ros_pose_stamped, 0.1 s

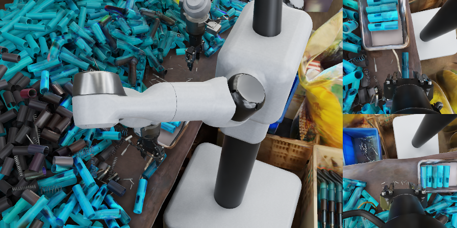R 275 -237 125, 0 -1 -100, 12 99 -1, 49. L 251 203 54, 0 0 -100, -99 16 0, 51. Camera -105 830 1217, 26 -57 -78, -91 -41 0
right_pose: {position: {x: 0.2753, y: -0.2371, z: 0.1246}, orientation: {x: 0.059, y: 0.998, z: -0.003, w: 0.000}}
right_gripper: {position: 0.0490}
left_pose: {position: {x: 0.2510, y: 0.2026, z: 0.0539}, orientation: {x: 0.646, y: -0.763, z: -0.001, w: 0.002}}
left_gripper: {position: 0.0507}

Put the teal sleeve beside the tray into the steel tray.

right_pose: {position: {x: 0.2752, y: -0.2369, z: 0.1246}, orientation: {x: 0.060, y: 0.998, z: -0.002, w: 0.000}}
right_gripper: {position: 0.0502}
left_pose: {position: {x: 0.2499, y: 0.2032, z: 0.0391}, orientation: {x: 0.646, y: -0.763, z: -0.001, w: 0.001}}
left_gripper: {position: 0.0498}
